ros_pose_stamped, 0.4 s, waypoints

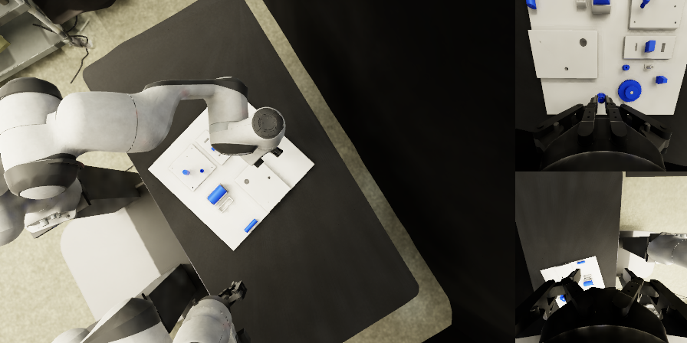R 337 -241 315, 1 1 -100, -100 0 -1, 85. L 639 38 71, 0 0 -100, -26 97 0, 14. Camera 546 -74 1176, 3 4 -100, 85 -52 0
right_pose: {position: {x: 0.3366, y: -0.2410, z: 0.3147}, orientation: {x: -0.709, y: 0.706, z: -0.001, w: 0.008}}
right_gripper: {position: 0.0849}
left_pose: {position: {x: 0.6394, y: 0.0380, z: 0.0713}, orientation: {x: 0.132, y: -0.991, z: -0.002, w: 0.002}}
left_gripper: {position: 0.0143}

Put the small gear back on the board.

left_pose: {position: {x: 0.6399, y: 0.0236, z: 0.0553}, orientation: {x: 0.132, y: -0.991, z: -0.002, w: 0.002}}
left_gripper: {position: 0.0003}
